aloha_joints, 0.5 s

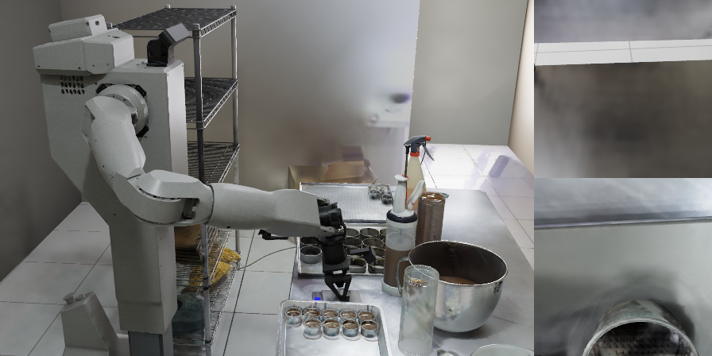R joints -73 -58 89 86 -126 -54 -43, 659 -338 46, 21 2 -98, 8 -100 -1, 65. L joints -31 3 2 -115 3 17 1, 447 237 -69, 93 -2 -38, -1 -100 1, 89. Torso joints -236. Camera 686 -1768 873, -14 93 -34, 99 15 0
[-0.533, 0.047, 0.028, -2.013, 0.058, 0.296, 0.022, 0.99, -1.275, -1.007, 1.561, 1.508, -2.191, -0.939, -0.757, 0.72, -0.236]

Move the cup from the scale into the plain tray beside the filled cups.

[-0.533, 0.047, 0.028, -2.013, 0.058, 0.296, 0.022, 0.99, -1.326, -0.998, 1.619, 1.487, -2.189, -0.915, -0.724, 0.73, -0.236]
